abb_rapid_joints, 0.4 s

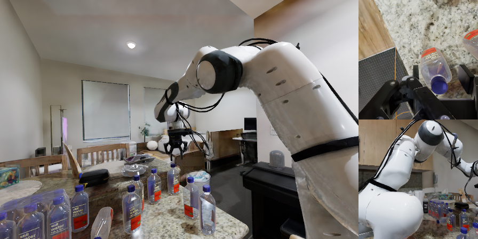R joints 24 24 -44 -98 17 116 6, 624 -162 226, -1 -3 -100, 49 87 -3, 56. Camera 26 404 455, 71 -71 0, -71 -71 -3
MoveAbsJ [23.5,24.4,-43.5,-98.3,16.7,115.7,5.8], vmax, fine, tool0;
g_MoveTo 56.1;

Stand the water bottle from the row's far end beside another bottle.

MoveAbsJ [17.5,30.9,-40.8,-88.0,21.5,111.4,2.9], vmax, fine, tool0;
g_MoveTo 55.5;
